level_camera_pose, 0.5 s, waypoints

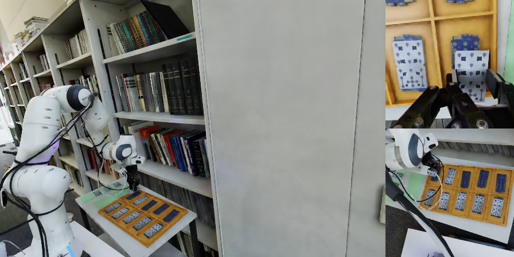R -441 622 1129, -7 100 -5, -71 -1 70, 42. Camera 643, -3 25 97, 99 12 0
R390656532493600495429499570042

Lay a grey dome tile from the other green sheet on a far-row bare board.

R392658534494600493426500567030
